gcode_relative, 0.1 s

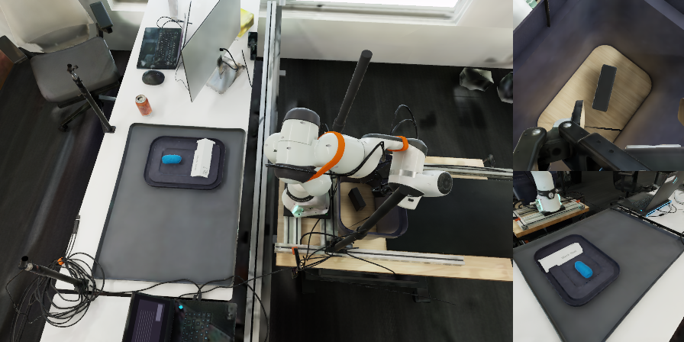R -317 6 266, 24 -38 -89, -79 -61 5, 87. Camera 162 598 1485, 2 -45 -89, -100 -7 1

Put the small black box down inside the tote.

G4 P0
